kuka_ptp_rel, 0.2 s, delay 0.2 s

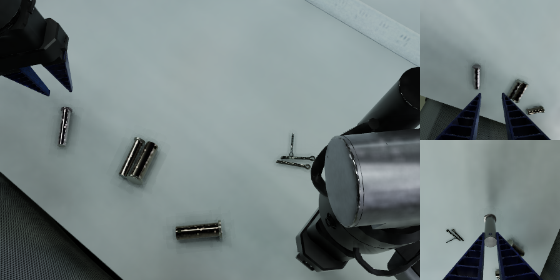R joints -52 -58 49 -97 -71 79 46, 383 -213 103, 4 4 -100, -100 1 -4, 20. L joints -21 47 -17 -115 57 91 10, 329 201 101, 13 -22 -97, 65 -72 25, 35. Camera 177 -207 717, 33 27 -91, 63 -78 0

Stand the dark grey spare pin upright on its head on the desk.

R: PTP_REL {A1 -0.11, A2 1.05, A3 0.79, A4 1.46, A5 0.91, A6 -0.09, A7 -0.22}
R: GRIP(7.3)
L: PTP_REL {A1 -3.22, A2 0.87, A3 -3.17, A4 2.40, A5 1.50, A6 0.67, A7 -0.65}
L: GRIP(33.1)
